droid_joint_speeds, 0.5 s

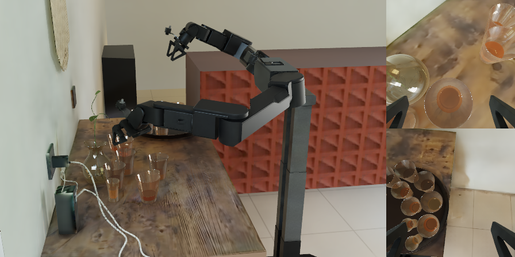R joints -125 85 99 -109 -94 -15 76, 400 -435 304, 63 8 -77, 15 -99 2, 98. L joints 82 -46 -80 74 84 -16 -52, 604 236 138, 49 -44 -75, -67 -74 0, 93. Camera 506 1788 737, -9 -94 -34, -100 10 0

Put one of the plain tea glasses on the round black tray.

[-0.01, 0.00, 0.01, -0.01, 0.01, -0.01, 0.00, 0.00, 0.00, 0.00, 0.00, 0.00, 0.00, 0.00, 0.00, 0.07]
